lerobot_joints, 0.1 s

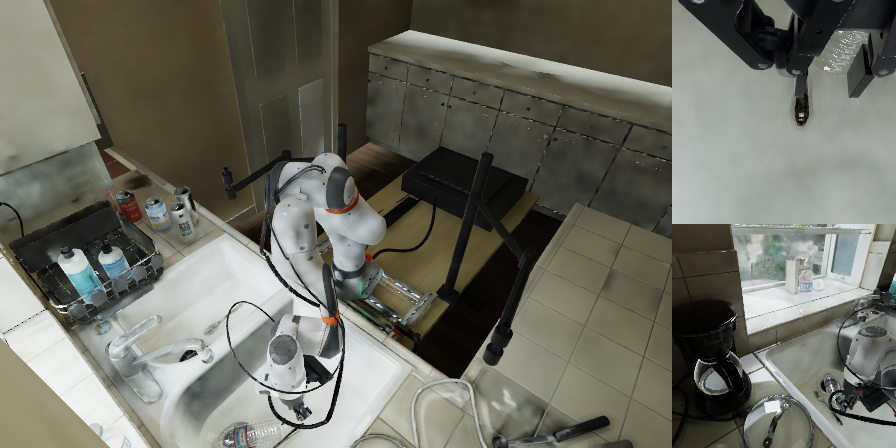R joints 7 23 13 -138 -15 159 39, 448 191 -164, -2 1 -100, -9 -100 -1, 35. Camera 741 616 1001, -56 -51 -66, -67 74 0
{"j1.pos": 7.1, "j2.pos": 22.5, "j3.pos": 13.3, "j4.pos": -137.6, "j5.pos": -15.2, "j6.pos": 158.8, "j7.pos": 38.7, "grip.pos": 40}

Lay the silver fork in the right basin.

{"j1.pos": 10.5, "j2.pos": 26.6, "j3.pos": 10.3, "j4.pos": -134.4, "j5.pos": -18.2, "j6.pos": 160.1, "j7.pos": 42.5, "grip.pos": 40}
